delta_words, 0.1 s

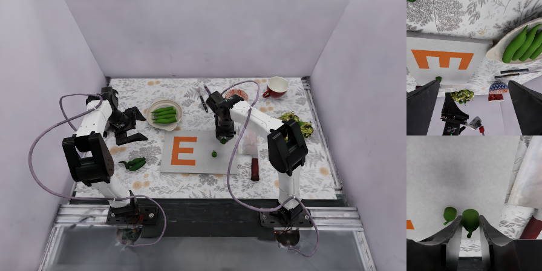R 76 848 511, 1 97 24, 100 -1 0, 21. L -272 801 532, 27 96 13, -22 -7 97, 93. Camera 934, -1 85 53, 100 2 0

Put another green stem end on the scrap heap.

R right 43 up 7 away 6 tipaway 1 cw 2 close 7 L right 0 tipaway 0 open 1
